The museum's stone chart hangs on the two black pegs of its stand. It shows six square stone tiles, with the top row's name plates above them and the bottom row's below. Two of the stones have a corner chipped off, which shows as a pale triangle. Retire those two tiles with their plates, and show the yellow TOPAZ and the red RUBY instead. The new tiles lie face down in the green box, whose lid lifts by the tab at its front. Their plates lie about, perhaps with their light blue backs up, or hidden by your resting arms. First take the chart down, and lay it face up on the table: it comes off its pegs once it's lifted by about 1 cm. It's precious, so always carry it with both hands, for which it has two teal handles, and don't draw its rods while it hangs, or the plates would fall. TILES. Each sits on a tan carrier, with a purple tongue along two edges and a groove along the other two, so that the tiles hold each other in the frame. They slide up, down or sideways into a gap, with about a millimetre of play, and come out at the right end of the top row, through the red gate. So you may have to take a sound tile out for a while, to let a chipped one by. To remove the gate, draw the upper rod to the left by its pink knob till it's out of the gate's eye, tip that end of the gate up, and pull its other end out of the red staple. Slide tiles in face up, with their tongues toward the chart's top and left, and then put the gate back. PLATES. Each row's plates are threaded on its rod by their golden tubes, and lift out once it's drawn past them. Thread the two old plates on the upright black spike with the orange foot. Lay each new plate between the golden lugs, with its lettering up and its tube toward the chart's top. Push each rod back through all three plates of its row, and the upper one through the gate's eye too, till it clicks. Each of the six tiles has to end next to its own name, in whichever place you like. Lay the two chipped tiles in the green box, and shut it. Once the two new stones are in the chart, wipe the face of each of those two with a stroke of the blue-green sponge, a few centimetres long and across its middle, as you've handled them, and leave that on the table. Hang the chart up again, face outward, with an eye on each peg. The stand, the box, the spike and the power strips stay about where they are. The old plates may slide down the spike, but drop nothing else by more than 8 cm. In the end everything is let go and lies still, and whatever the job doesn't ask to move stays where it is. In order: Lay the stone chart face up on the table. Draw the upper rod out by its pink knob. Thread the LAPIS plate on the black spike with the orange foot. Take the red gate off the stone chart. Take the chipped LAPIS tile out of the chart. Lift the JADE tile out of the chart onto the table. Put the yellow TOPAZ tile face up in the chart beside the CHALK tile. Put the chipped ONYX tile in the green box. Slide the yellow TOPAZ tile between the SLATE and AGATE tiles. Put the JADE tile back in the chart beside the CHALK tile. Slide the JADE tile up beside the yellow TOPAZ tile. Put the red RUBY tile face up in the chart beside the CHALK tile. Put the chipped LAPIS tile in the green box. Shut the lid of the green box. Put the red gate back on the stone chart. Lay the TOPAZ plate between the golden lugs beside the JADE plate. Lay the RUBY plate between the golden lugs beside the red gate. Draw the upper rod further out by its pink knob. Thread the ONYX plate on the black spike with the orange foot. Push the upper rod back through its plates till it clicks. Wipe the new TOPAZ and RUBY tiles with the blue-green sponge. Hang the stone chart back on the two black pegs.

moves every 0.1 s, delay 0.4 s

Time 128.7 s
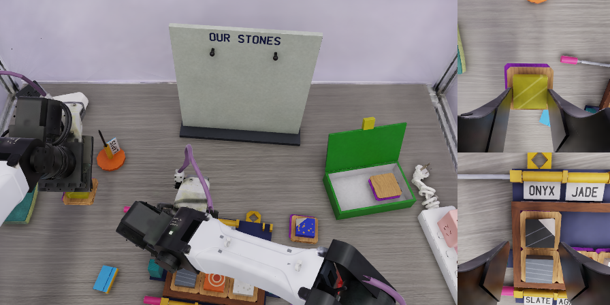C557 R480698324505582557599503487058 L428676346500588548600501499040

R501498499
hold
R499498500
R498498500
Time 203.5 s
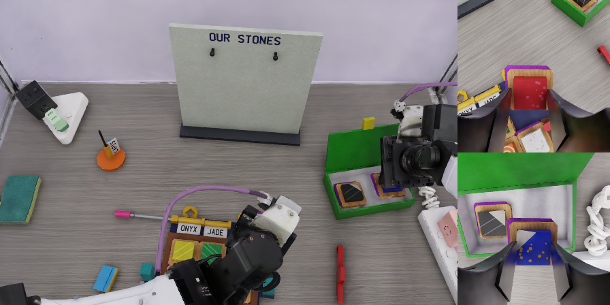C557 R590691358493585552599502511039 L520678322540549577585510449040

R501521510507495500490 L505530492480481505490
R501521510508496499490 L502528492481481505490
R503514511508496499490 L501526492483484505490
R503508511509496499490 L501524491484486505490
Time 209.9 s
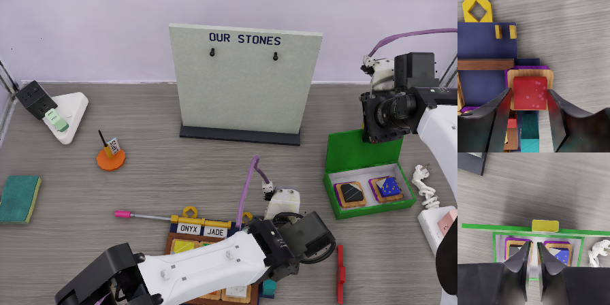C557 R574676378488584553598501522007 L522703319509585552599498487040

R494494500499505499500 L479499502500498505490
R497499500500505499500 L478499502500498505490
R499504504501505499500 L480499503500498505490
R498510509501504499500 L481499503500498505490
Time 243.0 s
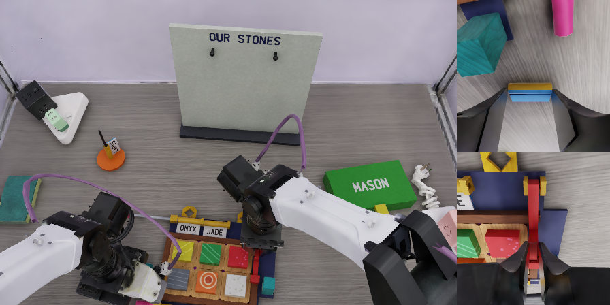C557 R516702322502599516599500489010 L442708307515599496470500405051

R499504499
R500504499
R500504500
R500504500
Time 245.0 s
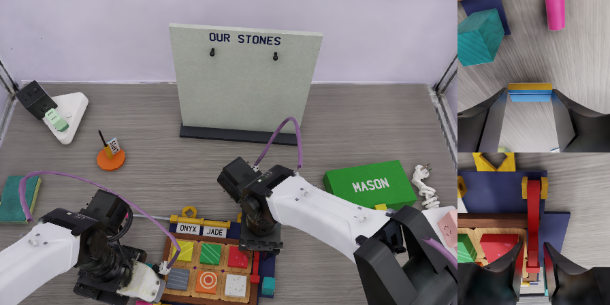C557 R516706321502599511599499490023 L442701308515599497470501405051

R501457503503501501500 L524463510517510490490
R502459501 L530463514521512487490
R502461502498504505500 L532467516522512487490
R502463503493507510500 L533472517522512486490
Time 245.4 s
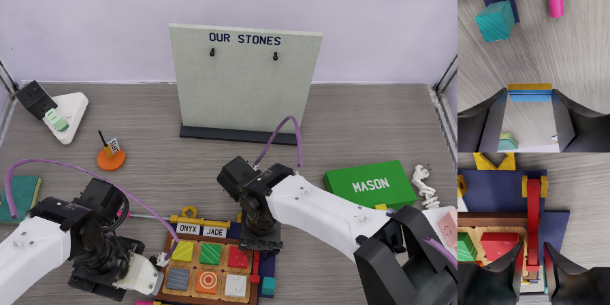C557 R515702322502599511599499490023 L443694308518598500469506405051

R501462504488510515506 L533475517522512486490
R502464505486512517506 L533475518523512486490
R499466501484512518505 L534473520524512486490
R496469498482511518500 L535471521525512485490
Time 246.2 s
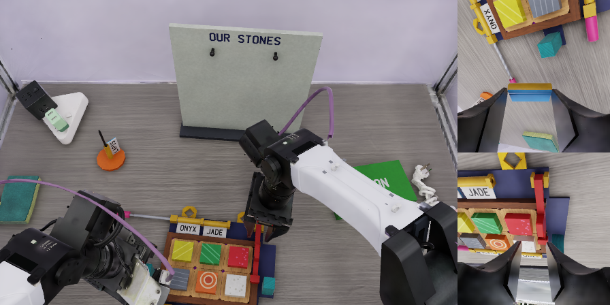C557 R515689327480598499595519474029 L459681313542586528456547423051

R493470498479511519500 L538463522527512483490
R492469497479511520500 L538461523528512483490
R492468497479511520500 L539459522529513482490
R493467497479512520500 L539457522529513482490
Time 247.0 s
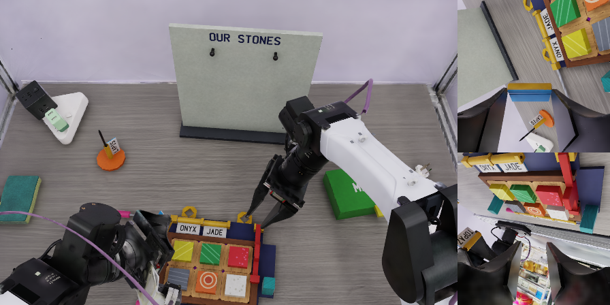C557 R513680330446581478576537447029 L475673321568559543458580457051

R492463502479512522500 L537454518530513481490
R492463503478512522500 L537451517531513480490
R493464502477512522500 L536449515532513480490
R494465502476512522500 L536449513532513480490
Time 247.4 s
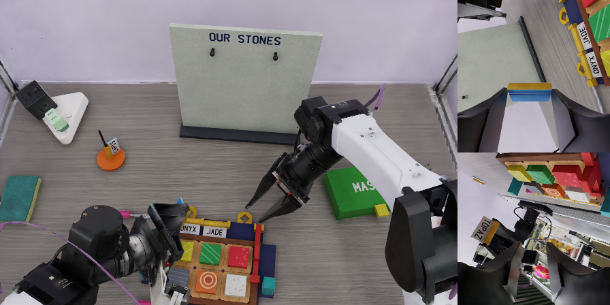C557 R512676331432568473565539435029 L483670325578544544464590475051

R495466502476512522500 L533452510531512480490
R495466503476513523500 L530454508530511481490
R495467505478513523500 L521456505525508484490
R496465507479513523500 L514456502521505487490
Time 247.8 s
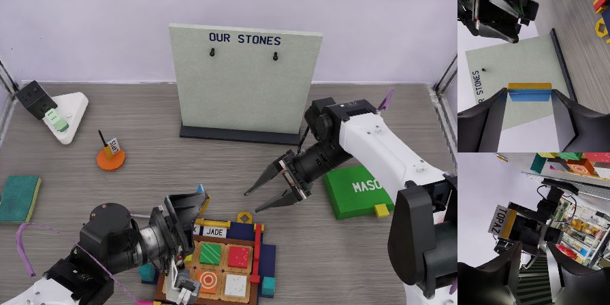C557 R511669334418550473550540423029 L492666330588525541474597497051

R497463507487509518500 L508455500517503489490
R499460506494506514500 L506460501514501491490
R494461503499503510500 L505468501510501493490
R490466498499502508500 L505472502509500494490
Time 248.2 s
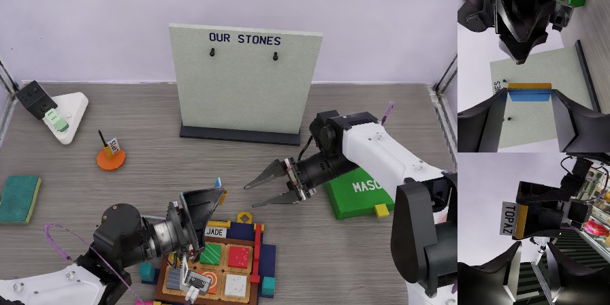C557 R510668334408530474534527410029 L498665332593510536484598512051

R488470494499501506500 L504476502507500495490
R490472495499500506500 L503481503505500496490
R489473494500499506500 L501489503503499498490
R490475494500499506500 L499496502
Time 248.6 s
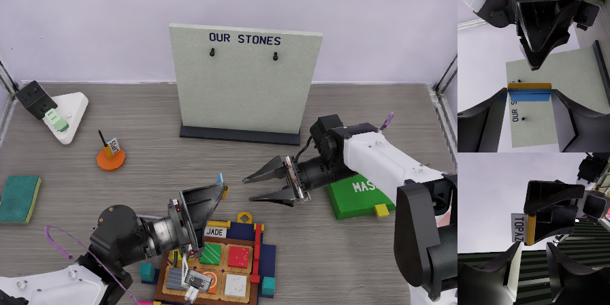C557 R508665336405523479526525407029 L500658331594503534490597521051

R490477492499499505500
R489475491500499505500 L499502501
R488473491500499505500 L499502501
R491474492501499505500 L499502501
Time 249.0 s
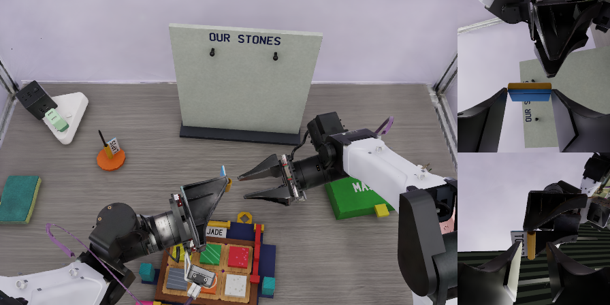C557 R506664336405522480525524406029 L500654332594498534493597525051

R494475494501499504500 L499502500
R497476495501499504500
R499478494500498504500
R499479492500498504500
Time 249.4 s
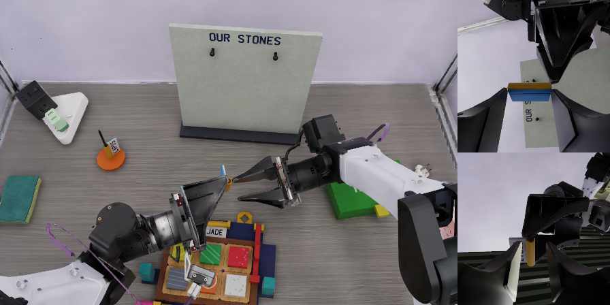C557 R503664335404521480525524406029 L500654332594498534493597525051

R499479492500498504500
R499480492500498503500
R499484493500498503500
R500493496
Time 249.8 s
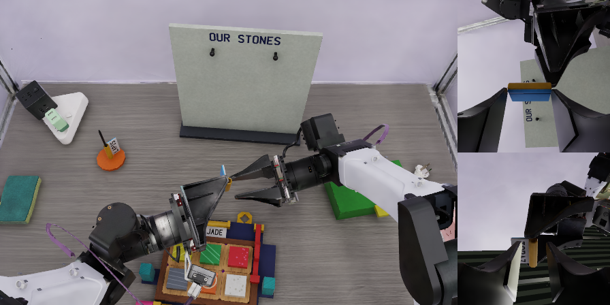C557 R502662336404520481524525406029 L500654332594498534493597525051

L500502500
R500503501 L500503500
R500504501 L500503500
R500503502 L500502500
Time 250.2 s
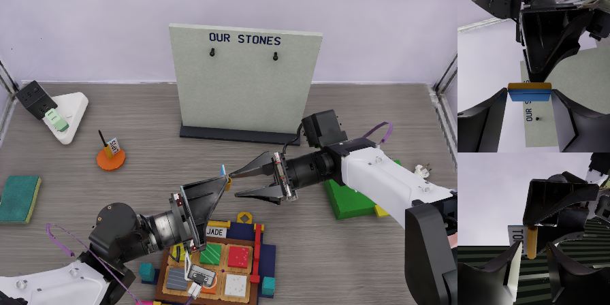C557 R502657334404518479525528407029 L500654332594498534493597525051

R500503502
R500503502
R500503502
R500503502
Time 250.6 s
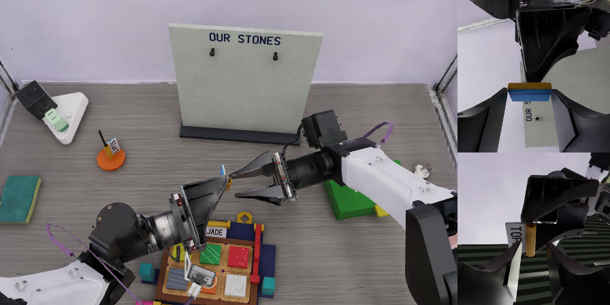C557 R502657334404517479525526407029 L500654332594499534492597525051

R500503502
R500503502
R497501502500501499500
R494499501499502500500
R495499501
R493498499
R492494498500502499500
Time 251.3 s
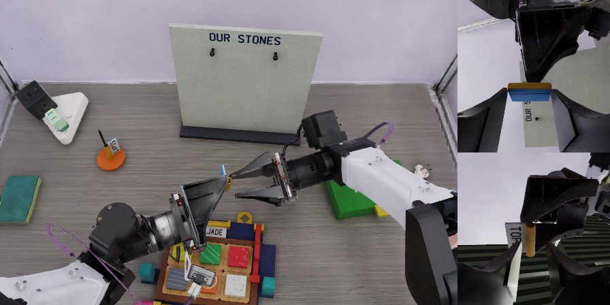C557 R502657334404517479525525407029 L500654332594499534492597525051

R494493498
R496494497
R498493497503502499500
R499493497503502499500
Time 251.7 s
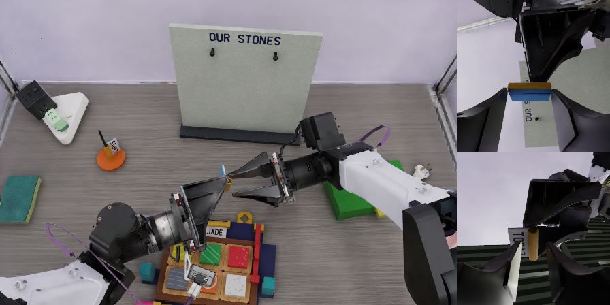C557 R500658335404516479524522406029 L500654332594499534492597525051

R500494496503502499500
R500494496503501499500
R500494497504501499500
R499496499503501499470
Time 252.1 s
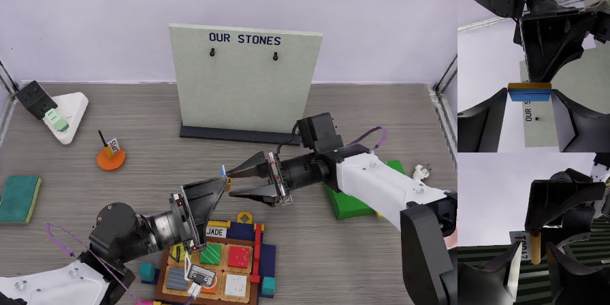C557 R500658335404516479524521405029 L500654332594499534492597525051

R499500500502501499470
R499502500500500500481
R499502500500500500489
R499502500500500500489
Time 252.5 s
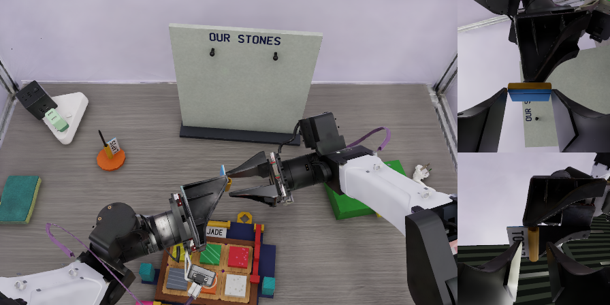C557 R500656334403517480523524406019 L500654332594499535492597525051

R499502500500500500489
R499502500
hold
hold
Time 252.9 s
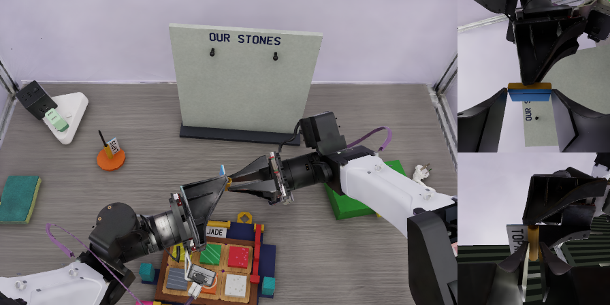C557 R500656334403517481523524406011 L500654332594499535492597525051

hold
hold
hold
L500500500500500500518
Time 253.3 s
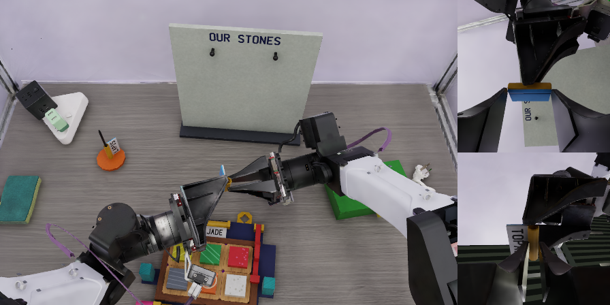C557 R500656334403517481523524406011 L500654332594499535492597524051

L500500500500500500518
L500500500500500500517
hold
R504500502
R504499502
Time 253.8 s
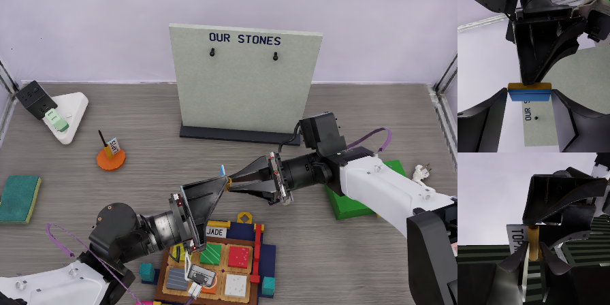C557 R499656334403518481523525406011 L500655332594499535492597524066

R504500502
R503499501
R502500500
L490500496
L480500492
L473500489
L471494488
R507502498508500500490 L477491490502502499500
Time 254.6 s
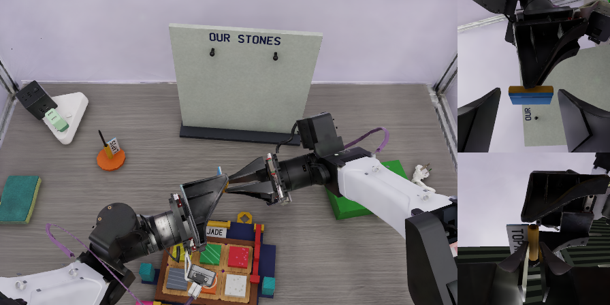C557 R499657333404518481523524406011 L500655332594499535492597524067

R513504496516501499490 L482493490502503499500
R519507495523502497490 L476501490495498501500
R522507494527502496490 L467509490488492502500
R522507492530502494490 L459514489482488503500
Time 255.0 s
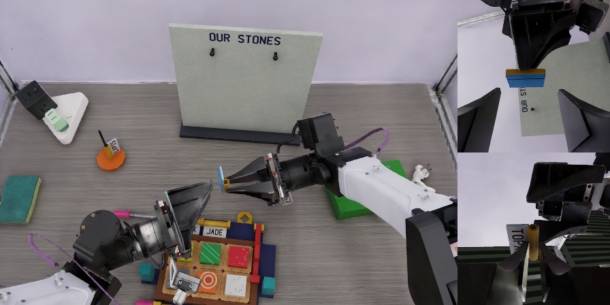C557 R500657333403518481523526406011 L491656329593500536491597524067

R521507491532501492490 L455518492478485503500
R521509491532500491490 L454526496474483504500
R521511491532499490490 L453535497471482505500
R522513491531498489490 L453540496469482506500
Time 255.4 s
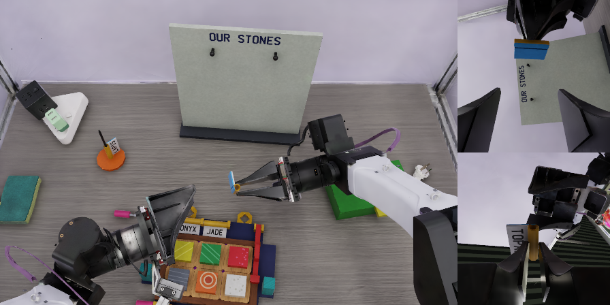C557 R505659333403522486522541412011 L484655326592502540490598519067

R522513490531498489490 L452543494468481506500
R523513490531497488490 L452544492467482506500
R523513490531496487490 L453541491468482505500
R523512492531495487490 L453536491469482504500
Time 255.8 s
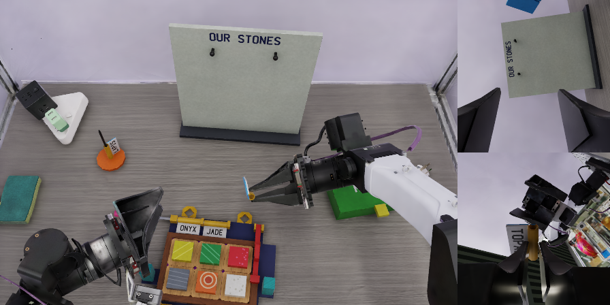C557 R512660331405530493525562426011 L470656325583511554486599501067

R523514492530494486490 L454529491471482504500
R524515492529493485490 L454524490473482504500
R525515492529492485490 L454523489473483504500
R525514491528491484490 L454523487474483504500
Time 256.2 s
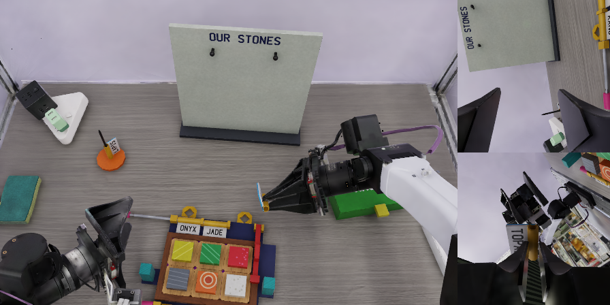C557 R518662329408538499532577445011 L456667323571531563484595472067

R525514491528490484490 L455522486475484504500
R525514491527489483490 L456521486476485504500
R526514491527488483490 L456522486475486504500
R527515492526487482490 L456520486476486504500
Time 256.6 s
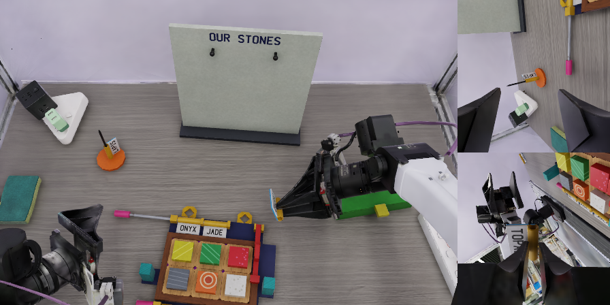C557 R525665328413548505545585471011 L439673321555550567490583445067

R528515492526487482490 L457518486477486505500
R528514492525486482490 L457517486478486505500
R528514492524485482490 L457517486478486505500
R528513492523484482490 L455514487478485505500
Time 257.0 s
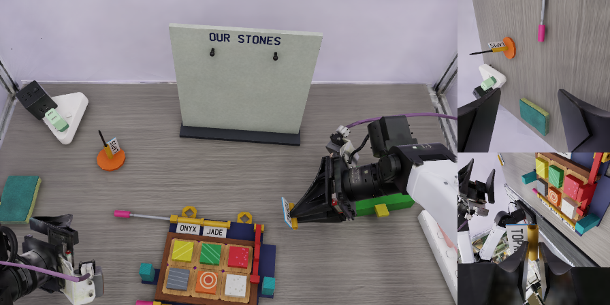C557 R531668326417556508555583493011 L427679319543565562499569428067

R528514492522484481490 L454514487478485505500
R529514492521483481490 L454514487478485505500
R529514492521482481490 L454514486478485505500
R530513493520481481490 L454514485478485505500
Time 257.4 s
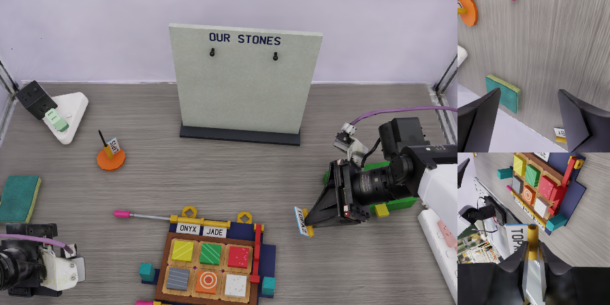C557 R538670324425565511565573520011 L412687316530581550511549413067

R530514492519480481490 L454513485477485505500
R530513492518480481490 L454513484477483504500
R531513492518479481490 L454513484477482504500
R531512492517478481490 L455513482477482504500
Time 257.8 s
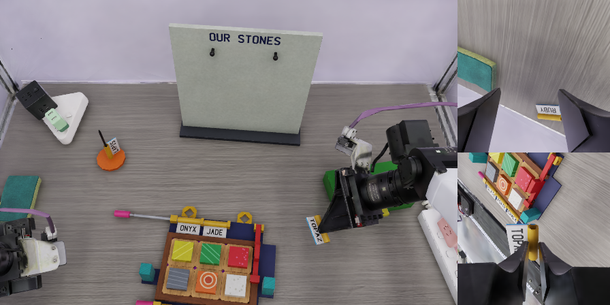C557 R545673322432572512569558543011 L398692313519592535523531408067

R531512493516478481490 L456513482477482504500
R531512492515477481490 L467515484481486503500
R531512492514477481490 L478518486486489502500
R531511492513476481490 L490512487491493501500
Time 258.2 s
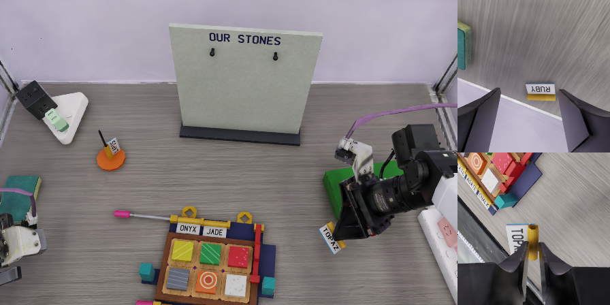C557 R551675320439578512566543562011 L385697312511597521535515408067

R531511492512475481490 L495505491495496500500
R531510492511475482490 L496500494497497500500
R531511491510475482490 L497499495498498499500
R525508493507481486490 L498499496
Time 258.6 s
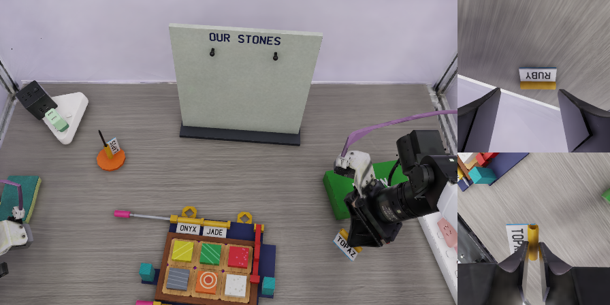C557 R557678318447584510556525579011 L377703309507600507545503411067

R523506494506482486490 L499499496
R522505495505483487490 L499499497
R521506494504484488490 L500499498
R518505493503487490490 L500498498
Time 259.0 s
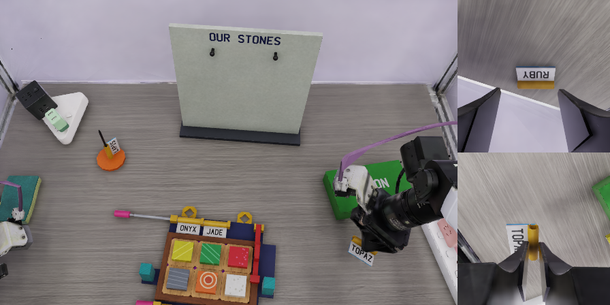C557 R564681317455589508540512591011 L376703308506600506546502411067

R517504493503489490490 L501499498
R516504493502489491490 L501499498
R517504494502489490490
R517504494502488490490
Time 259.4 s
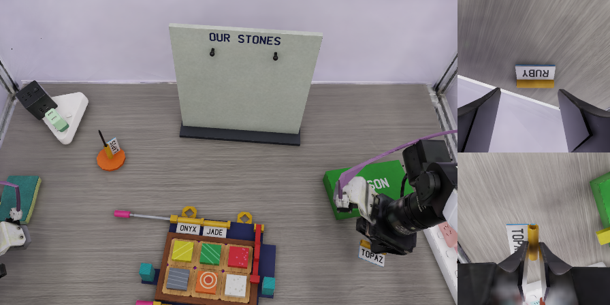C557 R568682316461592506526505597011 L376703308507600505547501412067

R516504493501490491490
R513503493501493493490
R511502494500496494490
R508501495500498495490
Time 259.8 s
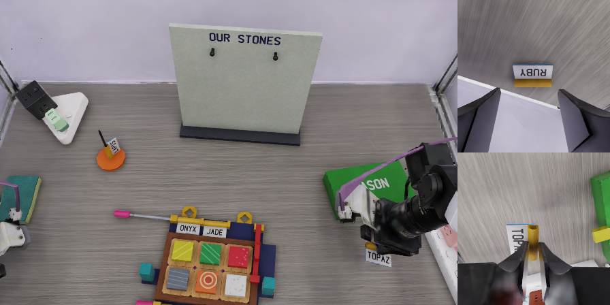C557 R570683316464593506517501598011 L376703307507600504547500412067

R507500495500498495490
R507501495499499495490
R507501495499499495490
R506501496499500496490
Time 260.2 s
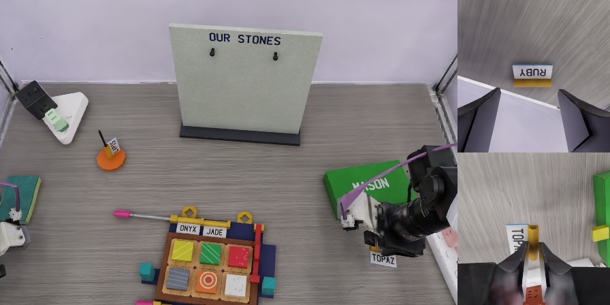C557 R571683316465594505512499599011 L376703307507600504547500412067

R504501497499500497490
R502500498
hold
hold
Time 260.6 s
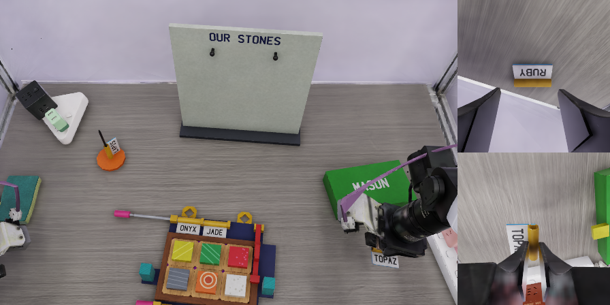C557 R573684315468595504512499599011 L376703307507600504547500412067

hold
hold
L499503498
L499507496
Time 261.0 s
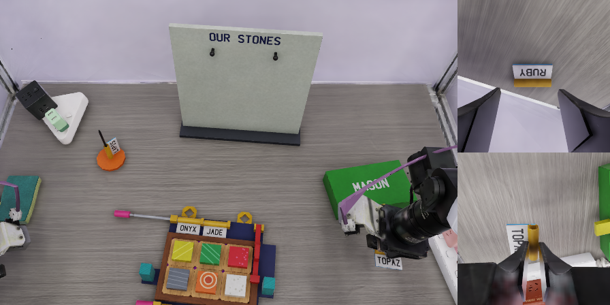C557 R573684314470595504512500599011 L376703307507600504547500412067

L499507496
L500507497
L502507496
L503510496
L504513496
L504514495
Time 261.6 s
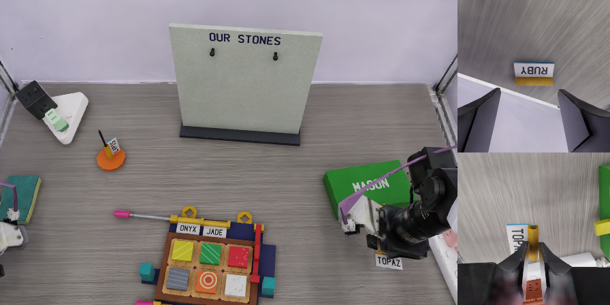C557 R573684314470595504512500599011 L375703307506600505548502413067

L504517495
L504518495
L504517496
L504514496
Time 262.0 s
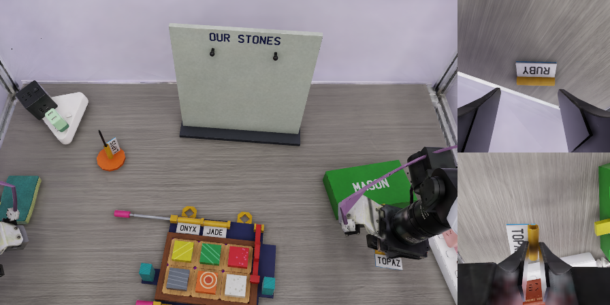C557 R573684314470595504512500599011 L375704307506600506548502413067

L503511496
L503509496
L504509495
L505509494
